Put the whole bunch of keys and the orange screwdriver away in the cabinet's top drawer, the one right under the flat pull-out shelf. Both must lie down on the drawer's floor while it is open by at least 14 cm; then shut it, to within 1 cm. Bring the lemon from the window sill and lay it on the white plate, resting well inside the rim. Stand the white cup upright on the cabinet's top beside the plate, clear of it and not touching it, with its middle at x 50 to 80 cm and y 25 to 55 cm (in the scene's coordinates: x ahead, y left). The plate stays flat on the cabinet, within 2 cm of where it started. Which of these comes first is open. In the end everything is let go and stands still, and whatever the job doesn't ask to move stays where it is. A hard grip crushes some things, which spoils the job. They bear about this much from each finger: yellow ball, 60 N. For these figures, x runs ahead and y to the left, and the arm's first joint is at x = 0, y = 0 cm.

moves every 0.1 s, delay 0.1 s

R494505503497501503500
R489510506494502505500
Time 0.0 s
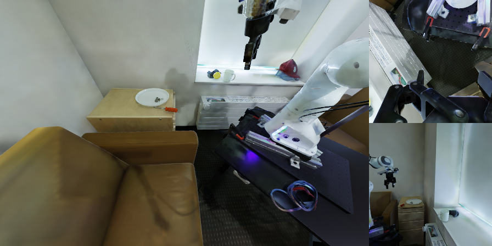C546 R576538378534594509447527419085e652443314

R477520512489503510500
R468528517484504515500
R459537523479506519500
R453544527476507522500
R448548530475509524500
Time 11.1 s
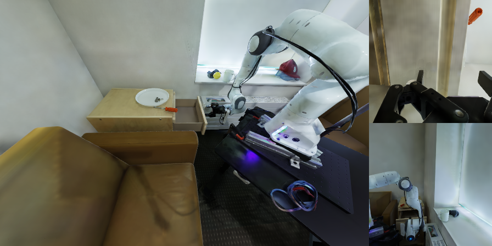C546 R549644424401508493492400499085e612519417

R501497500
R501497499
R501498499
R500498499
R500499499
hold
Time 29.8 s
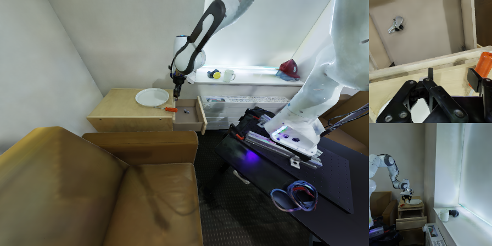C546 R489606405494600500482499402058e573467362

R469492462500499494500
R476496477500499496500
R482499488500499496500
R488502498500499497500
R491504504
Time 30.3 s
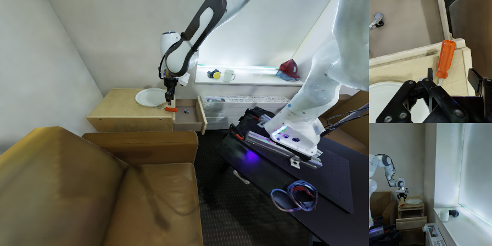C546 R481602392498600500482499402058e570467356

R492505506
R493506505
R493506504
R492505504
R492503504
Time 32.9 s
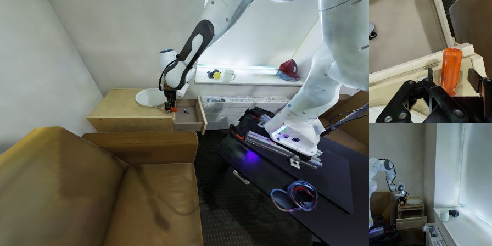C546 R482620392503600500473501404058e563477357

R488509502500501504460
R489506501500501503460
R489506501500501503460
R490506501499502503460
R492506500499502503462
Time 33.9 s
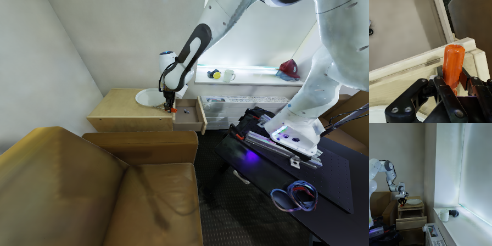C546 R480620393500600500471500404030e563478357

R528464499
R532454498
R530454498
R528458498
R525468499
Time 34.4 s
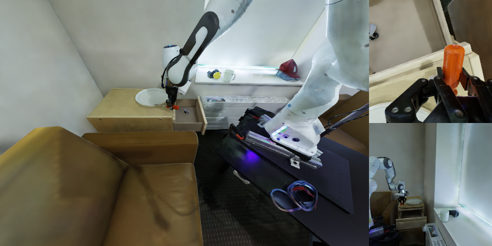C546 R484613393499600500470500405030e567472357

R522479498
R519486498
R517490499500498498490
R515491499
R514490500
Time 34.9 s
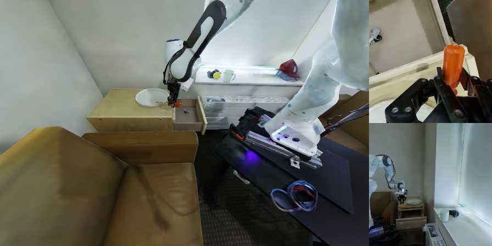C546 R487609392499600499470499405030e570467356

R512490500
R509491500
R506494500
R503497499
hold
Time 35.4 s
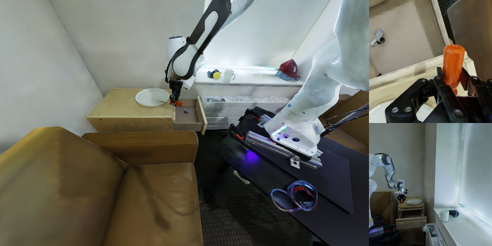C546 R490606392499600499471499404030e572465356

R499502500
R498503500
R498503500
R497503500
R497502500
R497502501
R498503501
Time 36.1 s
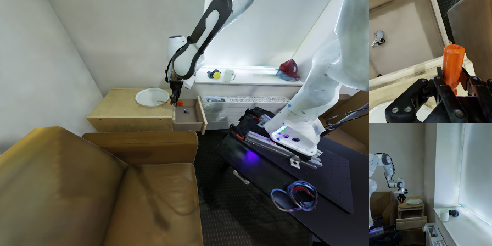C546 R490605392500600499472499404030e572464356

R498503502
R498502502
R497502501
R497501501
R497500501
R498500500
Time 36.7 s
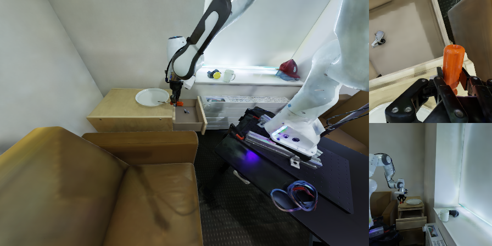C546 R490606392500600500472500404030e572465356

hold
R509500505500506500490
R518501511500512500490
R536502522500522500490
R552503528500530500490
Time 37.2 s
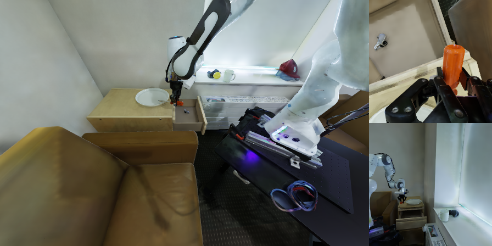C546 R493607396501600501463501407030e572465357

R565509534500538502490
R573514536500543503490
R561535525499535503490
R545554514499525503490
R524571502499514503490
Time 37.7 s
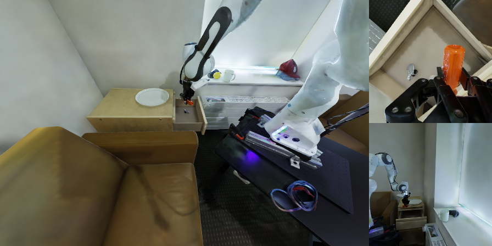C546 R513614409503600501429503430030e573466360

R509585496499508503490
R500591494499504503490
R495591497499503503490
R492580501500503504490
R491568503500503504490
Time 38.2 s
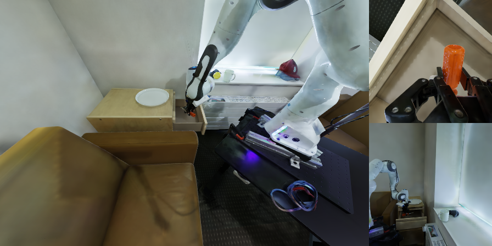C546 R519646408504600501424503435030e564484368

R491552503499503504490
R491541502499502504490
R491531502499502504490
R493525501499502504490
R494517501499502504490
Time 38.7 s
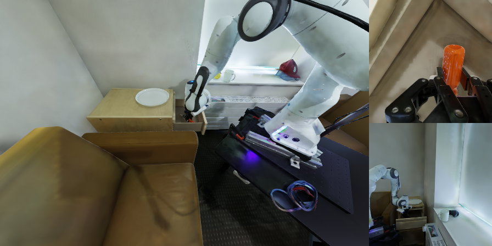C546 R518662408504600501424503435030e559499371

R495510500499502504490
R496504500499502504490
R497502499499502504490
R498502499499502503490
R499502499499502503490
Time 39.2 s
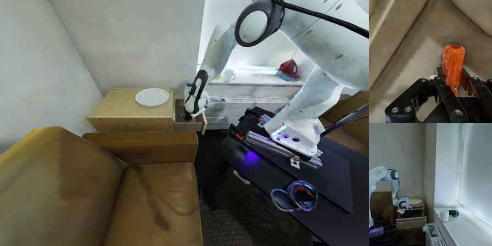C546 R517664409502600501424503435030e559502372

R500501499499502503490
hold
R502501499
R503501498
R503501498
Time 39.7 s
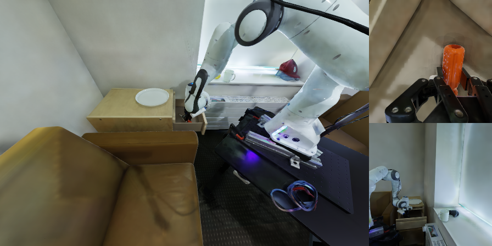C546 R516665409499600500422500437030e560502374

R503501498
R503501498
R503501498
R503501498
R503500498500500499517
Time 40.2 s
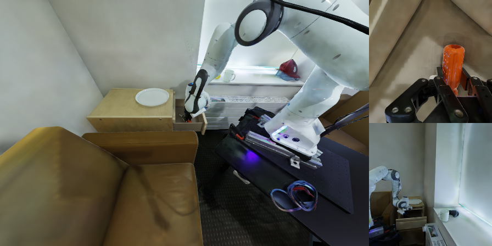C546 R516665409499600501423500437030e560502374

R503500498500500499517
R503500498500500499517
R501499499500500499511
R496485501
R494473502
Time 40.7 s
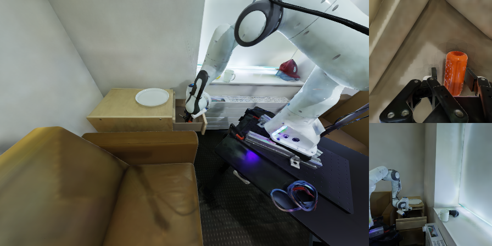C546 R518666408500600500423500437047e560501374

R495454503
R499438503501499500500
R505419505502497501494
R510407505503495501494
R524402508504490502488
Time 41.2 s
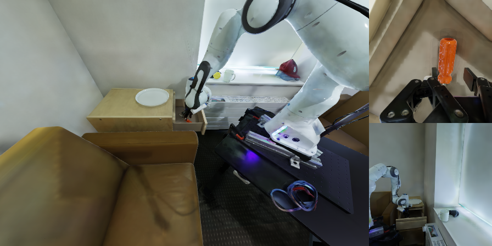C546 R515652410497600502424499436043e563492372

R538401511504487503492
R562421517504483503481
R581441523504480504487
R595464527504479504478
R599480527503478505488
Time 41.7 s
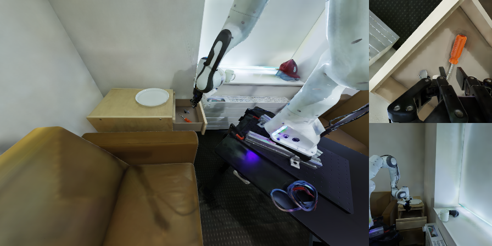C546 R529626417492599507436500423021e578468373

R588495525503479505481
R575505524503480505488
R546523519502483504491
R521540514502486504500
R497548509501490503500
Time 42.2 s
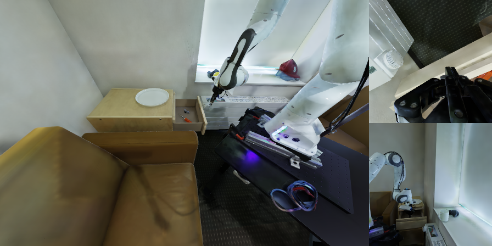C546 R562628426487599507455500411000e598466391

R482552508501492503500
R471541511501493503500
R466528514502494503500
R462515516502495503500
R461506515502496503500
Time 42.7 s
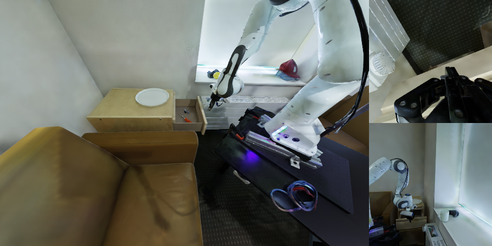C546 R558643427485599505463499407000e595479399

R460501513502496503500
R461500511501496502500
R453500508501495502500
R444501505501494502500
R429500504501493503500
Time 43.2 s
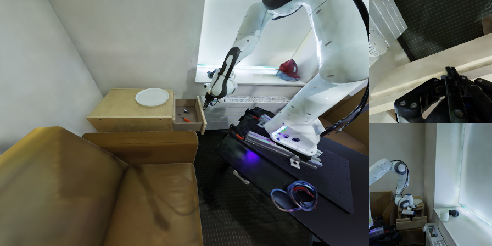C546 R546643428482598506468500405000e590482398

R416500503501492504500
R408499502501492505500
R405499502501492506500
R406499501501493506500
R408499502501493505500
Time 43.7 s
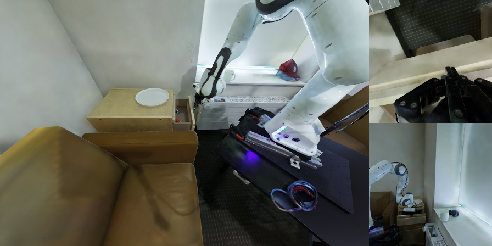C546 R524643427478597505479500402000e583486395

R418500502501494504500
R426500503501495504500
R440500504501497503500
R452500505
R461500505
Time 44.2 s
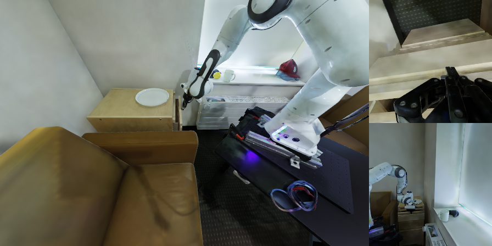C546 R499643425473596504487500401000e575492391

R466500505
R468499505
R469499505
R474499506
R479499506
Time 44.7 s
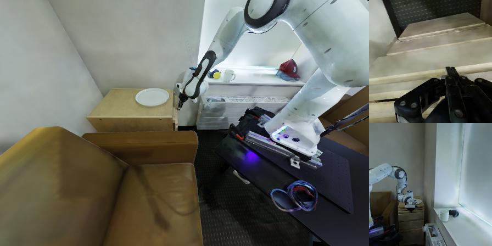C546 R493643425473596503487499401000e573495390

R484499506
R487499507
R489499507
R490498507
R492498506
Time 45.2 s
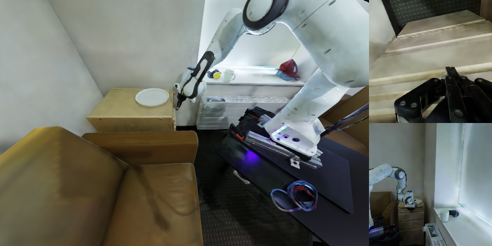C546 R490643425473596503487499401000e572496389

R495499505
R497498503
R497498502
R497498501
R497498501
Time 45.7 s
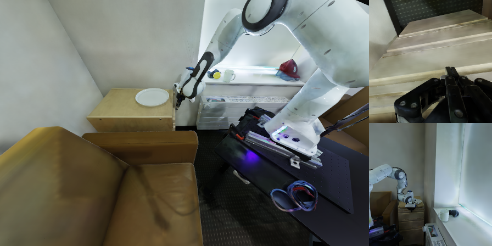C546 R489643427474596504486500401000e573495390

R497498501
R497498501
R497498501
R497498501
R497498501
R497498501
R497498501
R504491502
R511484504
R526470508
R540457512
R559444515499503500500
R577437514498506499500
R588435515497509497514
R593435514497512497507
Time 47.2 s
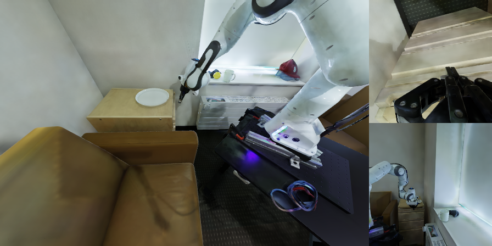C546 R499627438472596508479502402002e581484391

R594437512496515496509
R593439510495517496500
R593441509494519495508
R591442509494519495505
R591446510494520495508
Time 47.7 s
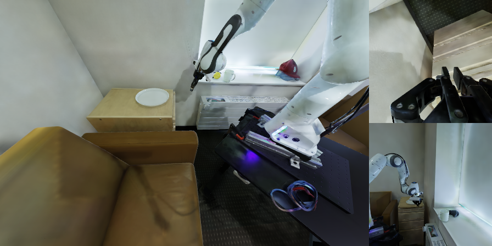C546 R525605453476596513458502409016e597465389

R591450512495521495500
R592456516495522495507
R592461519495523495500
R591466521495524496508
R589470524496524496505
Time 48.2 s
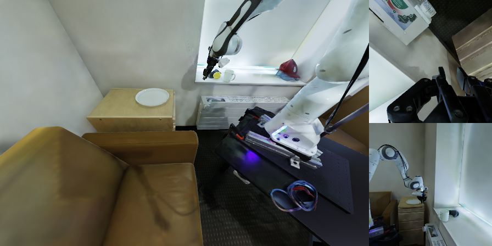C546 R549589467483597518437503422024e608454382

R587475526496525496508
R584478528496525496505
R581482532496525496508
R580485536496525496500
R578490537496524496506
